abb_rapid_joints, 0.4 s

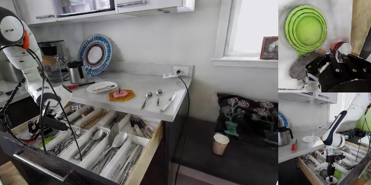R joints -1 26 31 -137 33 133 -69, 269 308 -133, -58 36 -73, -71 22 67, 17. Camera 99 -603 399, 72 57 -39, 60 -80 -6
MoveAbsJ [-0.9,26.2,30.8,-137.2,33.4,133.4,-68.7], vmax, fine, tool0;
g_MoveTo 17.1;

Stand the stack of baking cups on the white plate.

MoveAbsJ [-4.9,15.6,31.9,-139.0,33.8,123.8,-68.3], vmax, fine, tool0;
g_MoveTo 16.6;
